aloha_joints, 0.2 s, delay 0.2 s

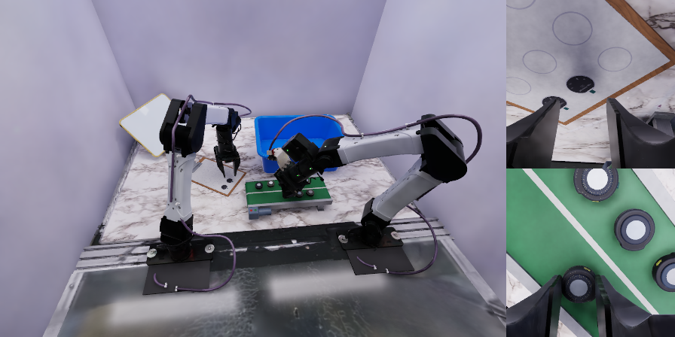R joints 57 75 43 -23 3 4, 169 -55 72, 35 44 -83, 78 -63 0, 28. L joints -24 116 87 -60 0 -34, 316 149 39, 0 0 -100, 18 -98 0, 39. Camera -386 112 710, 73 -6 -68, -8 -100 0
[-0.418, 2.024, 1.511, -1.043, 0.008, -0.594, 0.44, 0.990, 1.316, 0.758, -0.407, 0.061, 0.078, 0.31]

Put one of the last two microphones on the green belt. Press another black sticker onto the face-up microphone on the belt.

[-0.416, 2.017, 1.502, -1.059, 0.008, -0.590, 0.44, 0.989, 1.316, 0.758, -0.407, 0.063, 0.080, 0.16]
